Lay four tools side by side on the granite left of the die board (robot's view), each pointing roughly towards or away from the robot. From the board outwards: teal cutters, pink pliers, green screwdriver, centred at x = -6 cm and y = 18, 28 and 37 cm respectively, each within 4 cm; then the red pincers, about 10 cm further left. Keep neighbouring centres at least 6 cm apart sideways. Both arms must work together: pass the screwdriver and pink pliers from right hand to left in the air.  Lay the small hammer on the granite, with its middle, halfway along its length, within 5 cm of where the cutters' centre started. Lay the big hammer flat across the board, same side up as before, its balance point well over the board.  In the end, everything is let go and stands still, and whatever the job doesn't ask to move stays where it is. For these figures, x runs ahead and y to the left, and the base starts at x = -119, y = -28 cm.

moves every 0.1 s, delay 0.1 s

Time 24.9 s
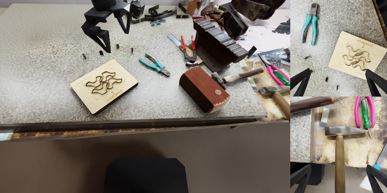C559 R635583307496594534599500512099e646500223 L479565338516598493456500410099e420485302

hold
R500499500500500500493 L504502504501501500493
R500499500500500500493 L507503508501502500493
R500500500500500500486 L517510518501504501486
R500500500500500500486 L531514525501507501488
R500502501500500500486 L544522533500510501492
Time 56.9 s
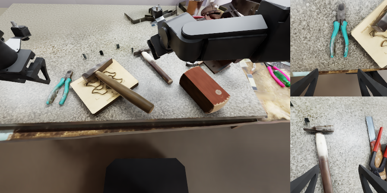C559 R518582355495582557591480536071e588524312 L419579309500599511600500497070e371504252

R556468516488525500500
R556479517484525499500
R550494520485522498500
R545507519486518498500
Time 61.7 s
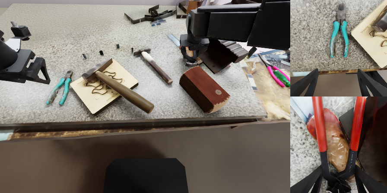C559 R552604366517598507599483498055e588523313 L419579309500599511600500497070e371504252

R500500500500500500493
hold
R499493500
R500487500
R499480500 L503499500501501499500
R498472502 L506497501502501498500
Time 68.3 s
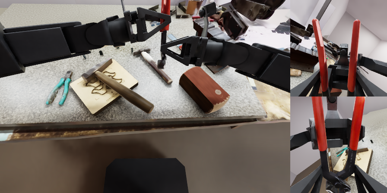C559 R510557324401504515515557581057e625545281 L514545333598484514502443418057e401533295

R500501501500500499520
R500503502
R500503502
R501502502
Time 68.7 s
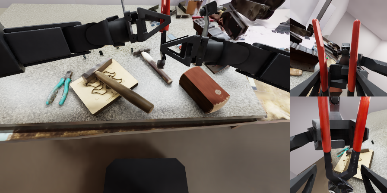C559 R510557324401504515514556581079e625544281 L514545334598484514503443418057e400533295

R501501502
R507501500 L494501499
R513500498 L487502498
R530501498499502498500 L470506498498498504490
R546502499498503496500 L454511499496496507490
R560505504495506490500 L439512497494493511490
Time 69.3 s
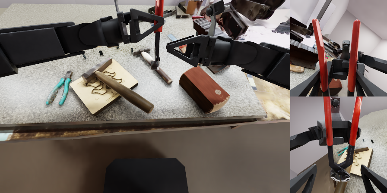C559 R516556323401505514514556581079e629541277 L507546333598487515505442419057e396532291

R565506508493508485500 L435512496493492515490
R569502511494509482500 L433507494493492517490
R571502511493509482500 L434505495493492517490
R571504512492509482500 L435505494493492516490
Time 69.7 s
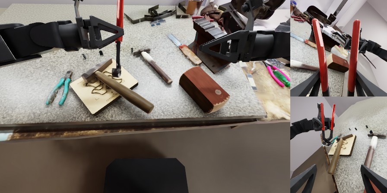C559 R541558325405526519531559575079e639529264 L481554332596511527527436428057e380523274

R574505514492510481500 L434507495493491517490
R574503514493510482500 L432507497493491517490
R575502514493511482500 L433506497493491516490
R575503514492511482500 L432508500493490516490
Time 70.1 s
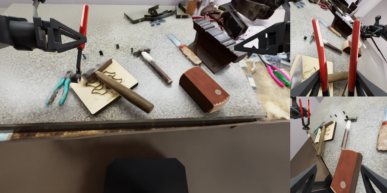C559 R567560329418553523553555564079e644519253 L454559330586538533550437440057e371514256

R574501513493511483500 L429508502493490516490
R575503513493511483500 L427508503493489517490
R577505512492511482500 L426508503493489518490
R576509512492511482500 L427508501494489517490
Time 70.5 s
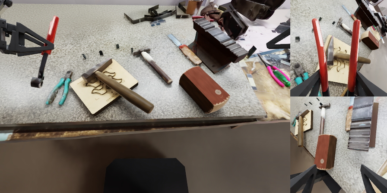C559 R594561333437574524572545553079e645514248 L428564328571561536570445455057e368510243

R575512512493511482500 L427509502494489517490
R572519511492511482500 L426510500493489517490
R569523511492510482500 L426510501493489517490
R562529512492508483500 L426511501493488517490
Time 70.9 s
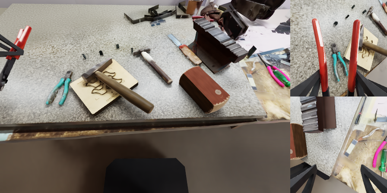C559 R623567336464591522589526538079e645513249 L401569327549580535586461469057e367509237

R559533511491509484500 L426512500493488517490
R556535509491509485500 L426514499493489518490
R553534508492508485500 L426515499492488518490
R537536508495506490500 L432516499492489516490
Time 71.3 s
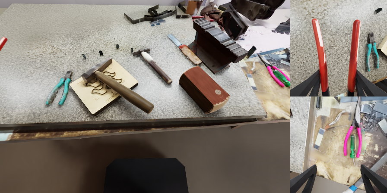C559 R646580340489598514596507527079e642516258 L373576325522593530597482484057e367508237

R521538507497505495500 L439516501493491515490
R509533503497502497500 L457523502495494511490
R503530498496501499500 L471530501496495507490
R501516498 L486531497496497504490
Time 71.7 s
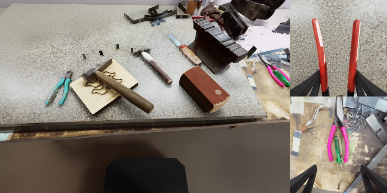C559 R654591343496599512597501522079e639519266 L352583325502597525600498496057e367509242

R501509498 L495525497497499502490
R499506498 L499512499
R499506499 L499505500
R499506499 L499502500
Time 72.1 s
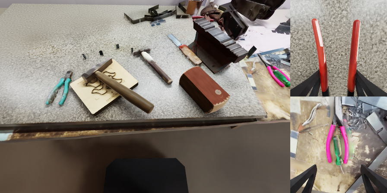C559 R654592343497599512598501522079e639520267 L350591324500598522600500498057e368511245

R499506499
R499505499 L500502500
R499503499
hold
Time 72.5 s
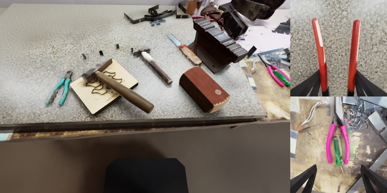C559 R654593343497599511598501522079e638520267 L350591324500598522600501498057e368511245

hold
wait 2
R499508501 L499505500
R499514502 L499509500
R498528502 L500519500
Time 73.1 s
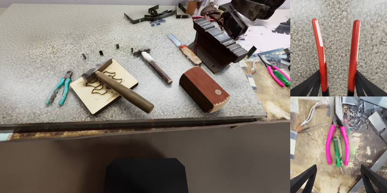C559 R654595343497599511598501522079e638521268 L350592324500598522600501498057e368511246

R498536503500502499500 L500527499
R499536501 L500528497
R499529500 L499523498
R502518502 L499513500
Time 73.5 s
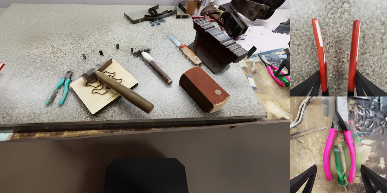C559 R652608345497599511598500521079e635526273 L350601324499598522600502497057e369514250

R503513501 L499509500
R503506500 L500504500
R502503500 L500502499
R501503500499501500493 L501500500500499499522
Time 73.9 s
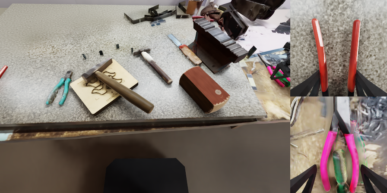C559 R652612345497599511598501522079e633529275 L349605324499598521600502497057e370515252

R502503499499501500493 L501500500500499499522
R501503499499501500486 L501500500500500499517
R499503499500500500486
R497503499500500500486
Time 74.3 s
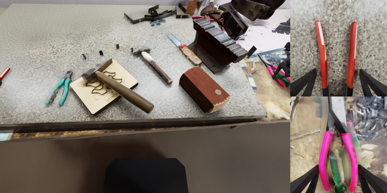C559 R653612346498599511598500520067e633529275 L349605324499598522600501498077e370515252

R497503499499499500486
R498503498499499500493
R499503498499500500493
R499503498499500500493 L500495498
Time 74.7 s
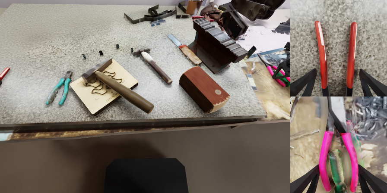C559 R653612346498599512598500520066e633529275 L349605324500598522600501498077e370515252

R499503498 L500489497
R499496498 L499474494
R498490498 L500459494
R499470499 L503455494504500498500
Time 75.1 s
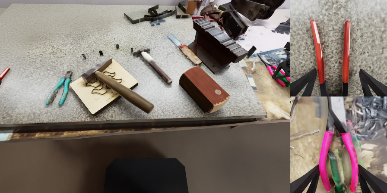C559 R653612345498599511598500520066e633528275 L351601323501598519600500496077e369514250

R501451500 L512459498506502496500
R502433504505500502490 L532462503507505490493
R499425507508500504490 L545461505509507486493
R481428505510498509490 L550459506511508485486
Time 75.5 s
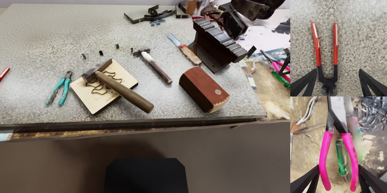C559 R650599343497600506597502522066e637523270 L358588322510597524599491494073e367510241

R465432502511495514490 L554458505511509484486
R454437499512493517490 L556460505511509484488
R450440499512493518490 L558461505511509484500
R446446496512492518490 L559465504510510484500
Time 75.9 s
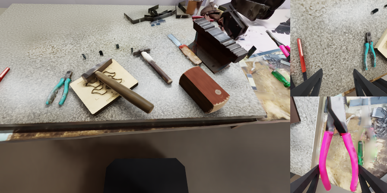C559 R634580342475596513594520529066e641516261 L380575324535588532594470481054e367508235

R444449495513492518490 L560467504511509484500
R442456493513492518490 L560472504511509485500
R440461492512492519490 L564474503510510484500
R438471491511492519490 L565477503510510484500
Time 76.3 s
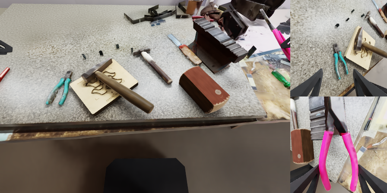C559 R610566340448583520581541542066e644515254 L402565327557572539582453467054e367508236

R437479490510492518490 L569481504510511484500
R436485488509492518490 L571485501508511484500
R435486488510492518490 L569487500507511484500
R433489488509491518490 L569486499508511484500
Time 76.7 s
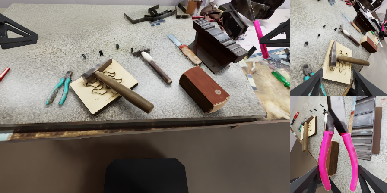C559 R585561337426563523564555554066e644516254 L427557331576551540565442450054e368509243

R429490489509490519490 L568487500508511484500
R426490490509490519490 L568486499508511484500
R428490489509490519490 L567485501508510484500
R430489489510490519490 L567484500508510484500
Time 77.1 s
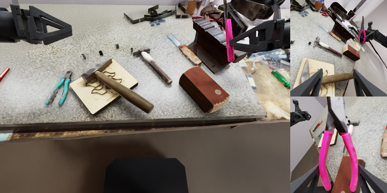C560 R558562331410539521542563565066e641524259 L454553333590527534543436436054e372515257

R431490490509490518490 L567485500509511484500
R431489490509491519490e477538533 L566485500509511484500
R431487492510491520490e471542533 L564485502508509484500
R439486492509492518490 L553487505507507486500
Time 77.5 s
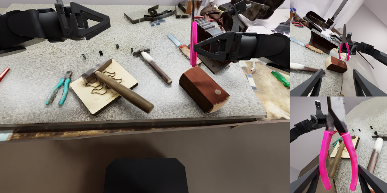C560 R530563326402513512518563576066e633537272 L480548333597501523519438424054e381522274

R449487497508494515490 L545489504506506488500
R470487504506498511490 L528492506505503492500
R482489507504499507490 L518494504503502494500e515505515
R496492507504501503490 L505496503502500497500e506499506
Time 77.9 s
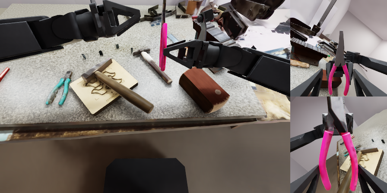C560 R511561321400493503499560580066e622550281 L497544334598485514503442419054e391529287

R501490508503502501490 L501499502
R504489507503501501490
R504489506503501501490 L499498501
R504489507503501501490 L499498500
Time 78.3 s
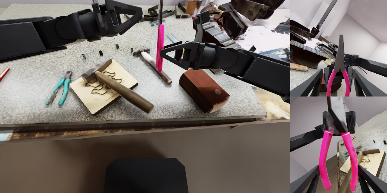C560 R509562321400492503498559581066e620551282 L498544335597483515502442419054e392529288

R504490508 L499498500
R503493506 L500497500
R502494504 L499498500
R501494502
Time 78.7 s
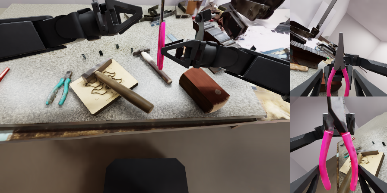C560 R510561323400492503498558581066e620551282 L498543335597483514502443418054e392529288

R501495502
R501498501
hold
hold
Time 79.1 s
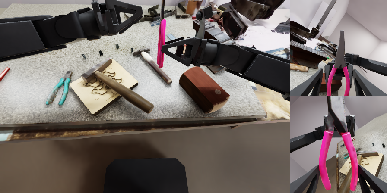C560 R510559323400491503498557582066e620550282 L498543335598483514502443418054e392529288

hold
L506498500
L511497500501500500500
L523494499503501500500
L535490496504502499500
L536487495503503499500
L529488495502503499500
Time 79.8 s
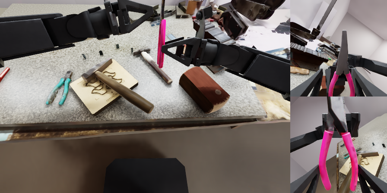C560 R510559323400491503498557582066e620550282 L506543336598484515504445417054e396529292

L520490498
L516493499
L510493499
L505493499
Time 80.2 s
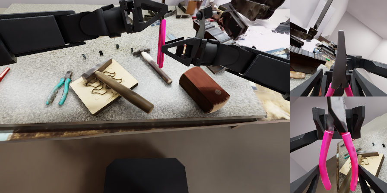C560 R510559323400491503498557582066e620550282 L513542335598484513503446416054e400529295

L502494500501500499493
L502495500500500499493
L502495500501500499486
L502495499501500499486
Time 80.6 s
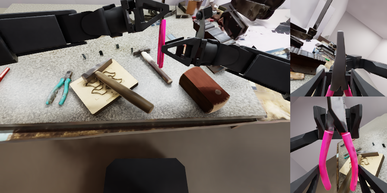C560 R510559323400491503498557582066e620550282 L513542335598484513503446416045e401529296

L502495499500500499486
L502496499500501499486
L501497499500501499486
L501498501500500499486
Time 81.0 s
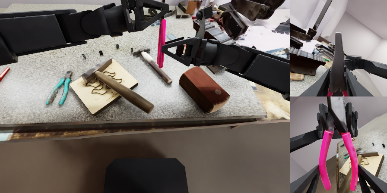C560 R510559323400491503498557582066e620550282 L513541335598484513502446416028e401529296

L501498500500500500493
L501499500500500500493
L501499500500500499493
hold
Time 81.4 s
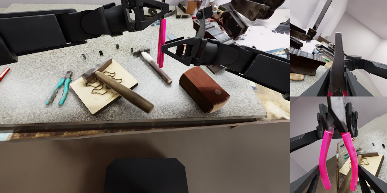C560 R510559323400491503498557582066e620550282 L513541335598484513502446416028e401529296

R500501500499500500526
R500501500499500500526
R500501500500500499520
L497500501
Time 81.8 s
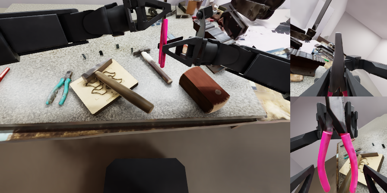C560 R510559323400491503498557582089e620550282 L514540335598483513502446416028e402529296

L497501501
L497501501
L498501501
R506501499 L494501500
R513502498 L489502499
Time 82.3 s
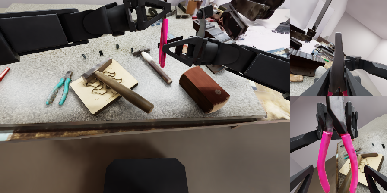C560 R510559323400491503498556583090e621550282 L514540335598483513501446416028e401529296

R532504500499502498500 L476505500499498502490
R547506502497504496500 L466510499498497505490
R561507505496507488493 L458516498495495510490
R566507507494508483493 L457520497492493514490
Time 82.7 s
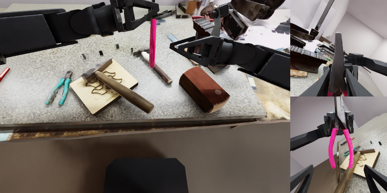C560 R522559323400495504500558582090e627545276 L505541335598486516506445416028e395527291

R571503506494509480486 L452523494491492518490
R570500505495508480486 L447520494490491520490
R569501503495508481486 L445520494490490520490
R570502506495509481486 L445520495490490520490
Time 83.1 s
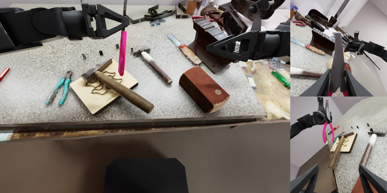C560 R549561325403523513524561575070e639530262 L486551335595514529531439427028e383520278

R572502508494510480486 L447522494489490520490
R575502510494511480486 L446521495490490520490
R575501509495511480488 L446520494489490519490
R575502509495511481492 L446521495489489519490
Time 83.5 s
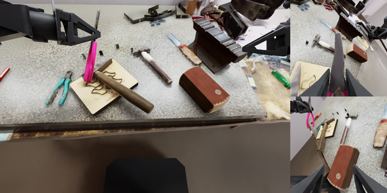C560 R575563327416551519549556567049e644520251 L464560335581546537559443443028e375513264

R575502509495511481500 L445521496490489520490
R577504509495511480500 L445521496490490520490
R576506509495511480500 L445520496490490519490
R576509509495512480500 L443521497490489520490
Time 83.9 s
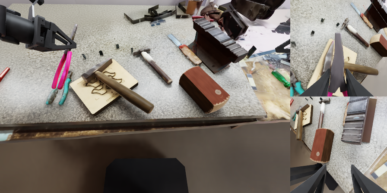C560 R602566329436574521570544557044e645516245 L443569333558572538581455461028e372509256

R574515508495512480500 L441521498489488520490
R572520507494511480500 L440520499489488520490
R567527506494511481500 L439519499490488521490
R562532508494510482500 L439519498490488520490
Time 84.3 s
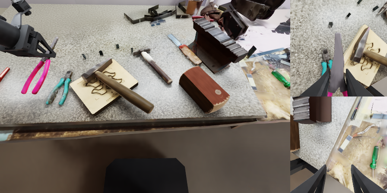C560 R632572331465591523587523543044e645515246 L421578332529590532595477479028e371507253

R553536507494508483500 L448519498491489517490
R550536507494508484500 L456520498492491514490
R534538505495505490500 L471524498494495509490
R520542505496504494500 L483528500496497506490
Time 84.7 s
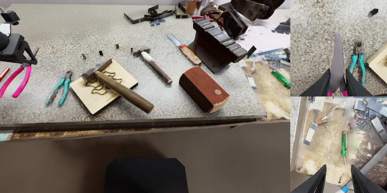C560 R652584335490597520594503533044e643518252 L402584331505597525600496494028e371507254

R508538501496502497500 L492527498497499504490
R501529500497501500500 L496524495497499502490
R501515500 L497514496498499502490
R501510498 L498508497497500501490
